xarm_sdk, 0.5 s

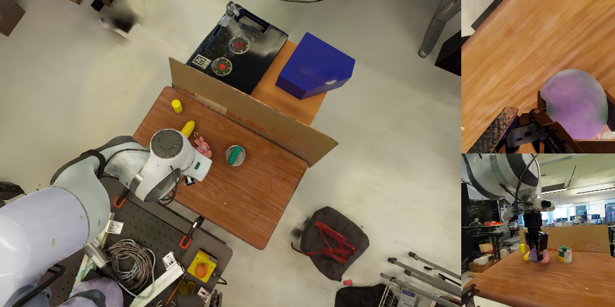R 499 8 73, -1 -2 -100, 63 78 -2, 54. Camera 461 -167 1056, 15 8 -98, 54 -84 1
arm.set_servo_cartesian([498.9, 7.8, 72.8, -178.8, 0.0, 140.9])
arm.set_gripper_position(523)

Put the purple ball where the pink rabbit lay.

arm.set_servo_cartesian([491.5, 17.2, 38.8, -179.9, 0.0, 140.3])
arm.set_gripper_position(132)
